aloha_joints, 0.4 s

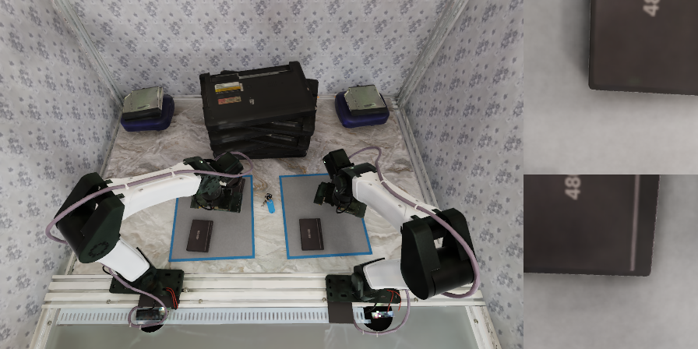R joints 18 80 45 -48 9 37, 236 -253 55, 16 -12 -98, -33 -94 6, 92. L joints -44 93 58 -49 -5 -38, 224 119 56, 13 0 -99, -7 -100 -1, 93. Camera -121 -32 853, 50 2 -87, 3 -100 -1
[-0.767, 1.615, 1.005, -0.857, -0.083, -0.658, 1.00, 0.322, 1.401, 0.794, -0.838, 0.156, 0.648, 0.99]

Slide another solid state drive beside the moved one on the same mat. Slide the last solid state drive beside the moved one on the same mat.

[-0.735, 1.732, 1.133, -0.788, -0.117, -0.568, 1.00, 0.233, 1.512, 0.895, -0.761, 0.123, 0.587, 1.00]
